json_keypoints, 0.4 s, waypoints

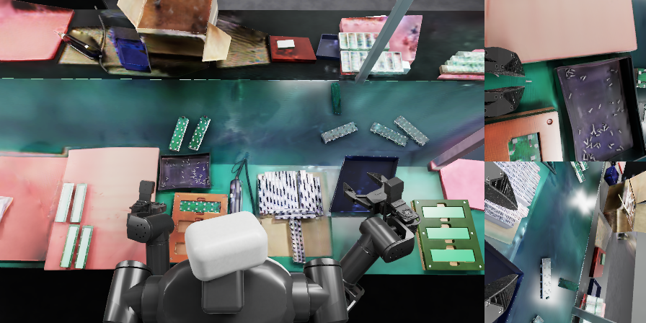R 381 -446 237, 77 31 -56, 37 -93 -1, 92. L 340 305 34, 42 -7 -91, -18 -98 -1, 13. Camera 38 -44 1337, 35 0 -94, -2 -100 -1
{"right": {"points": [289.1, -483.2, 304.8, 360.2, -393.5, 238.0, 401.8, -497.9, 236.6]}, "left": {"points": [289.6, 313.7, 142.3, 336.7, 289.2, 33.4, 342.7, 321.6, 33.7]}}

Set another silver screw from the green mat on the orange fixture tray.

{"left": {"points": [298.1, 311.8, 123.0, 345.7, 287.1, 14.3, 351.2, 320.0, 14.4]}}
